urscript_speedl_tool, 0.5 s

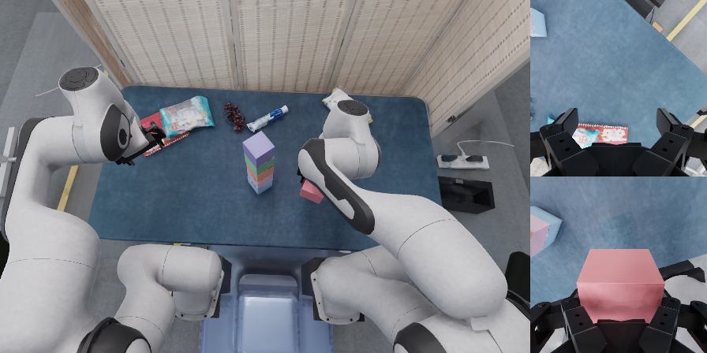R 162 864 299, -11 97 -24, 92 1 -40, 66. L -339 758 359, 0 100 1, -81 0 -59, 85. Camera 1123, 0 93 36, 100 0 0

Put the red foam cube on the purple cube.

speedl(in_tool([-0.045, -0.107, -0.209, 0.07, -0.01, 0.23]), a=5) # right
rq_move(180) # right
speedl(in_tool([0.000, 0.000, 0.000, 0.00, 0.00, 0.00]), a=5) # left
rq_move(0) # left
